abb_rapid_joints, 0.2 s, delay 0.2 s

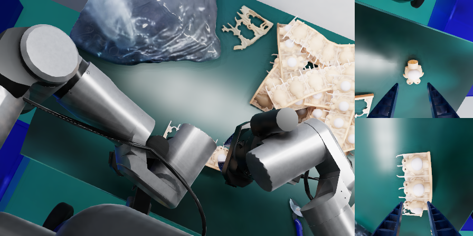R joints -31 -35 44 -101 -49 81 47, 287 -67 86, -3 26 -97, -100 -8 0, 34. L joints -71 20 -100 -96 -115 -84 -30, 202 104 62, -6 35 -93, -32 88 35, 39. Camera 169 -17 1073, 15 7 -99, 41 -91 0
T_ROB_R: MoveAbsJ [-30.8,-35.5,44.0,-101.2,-48.9,80.9,46.7], vmax, fine, tool0;
T_ROB_R: g_MoveTo 33.7;
T_ROB_L: MoveAbsJ [-71.1,19.6,-99.9,-96.3,-115.3,-84.3,-30.4], vmax, fine, tool0;
T_ROB_L: g_MoveTo 39.5;

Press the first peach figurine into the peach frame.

T_ROB_R: MoveAbsJ [-29.7,-32.5,45.9,-96.0,-45.8,76.8,45.9], vmax, fine, tool0;
T_ROB_R: g_MoveTo 75.7;
T_ROB_L: MoveAbsJ [-69.4,18.4,-104.1,-91.2,-116.2,-79.3,-28.8], vmax, fine, tool0;
T_ROB_L: g_MoveTo 40.0;
